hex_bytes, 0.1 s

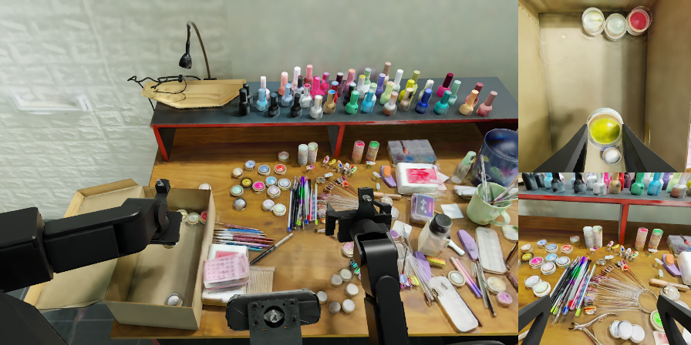R 202 696 507, -9 32 94, 99 -1 10, 99. L -229 729 446, 3 96 28, 100 -2 -6, 31. Camera 855, -1 75 66, 100 2 0

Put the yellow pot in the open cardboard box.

8008008008008008000397887A784F8038037F9FFF
